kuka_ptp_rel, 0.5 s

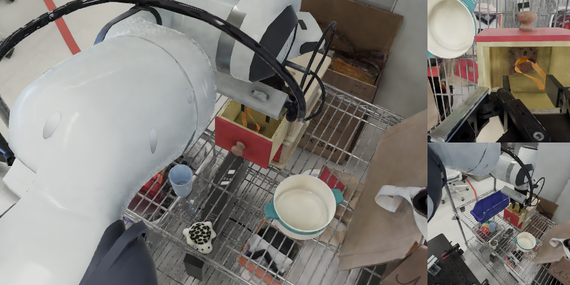R joints -5 45 11 -76 -10 122 3, 749 39 205, 3 -1 -100, -9 100 -1, 47. Camera 281 -184 907, 44 30 -85, 57 -82 0

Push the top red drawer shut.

PTP_REL {A1 -3.81, A2 -19.04, A3 0.40, A4 -37.06, A5 -0.16, A6 35.79, A7 0.97}
GRIP(40.1)
